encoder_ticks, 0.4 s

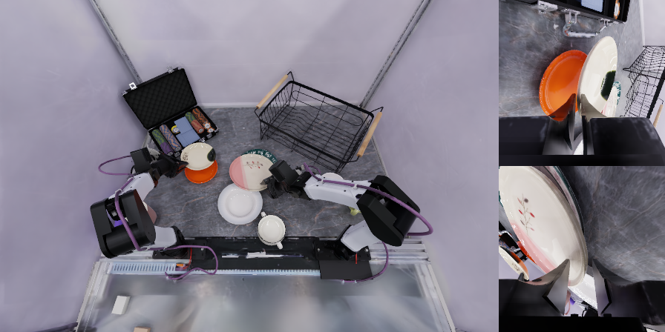R joints 46 90 44 -13 8 105, 246 -28 45, 45 29 -85, -74 -41 -53, 34. L joints 22 81 37 -3 31 -41, 335 321 86, 73 -27 -62, 43 -52 74, 6. Camera -110 15 851, 49 3 -87, 1 -100 -3
2570,3070,2547,1905,2136,3237,34,2296,2966,2464,2016,2402,1581,6

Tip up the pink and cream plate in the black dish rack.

2570,3070,2547,1906,2136,3237,0,2357,3014,2410,2025,2513,1693,0
